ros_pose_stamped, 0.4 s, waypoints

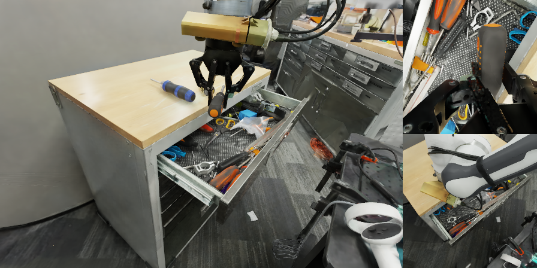R 512 257 55, -5 3 -100, 90 44 -3, 28. Camera 293 609 253, 48 -66 -58, -77 -63 7
pose: {position: {x: 0.5118, y: 0.2572, z: 0.0550}, orientation: {x: -0.527, y: -0.849, z: -0.001, w: 0.030}}
gripper: {position: 0.0277}

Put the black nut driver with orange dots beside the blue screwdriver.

pose: {position: {x: 0.5863, y: 0.2787, z: 0.0627}, orientation: {x: -0.275, y: -0.961, z: 0.019, w: -0.003}}
gripper: {position: 0.0002}
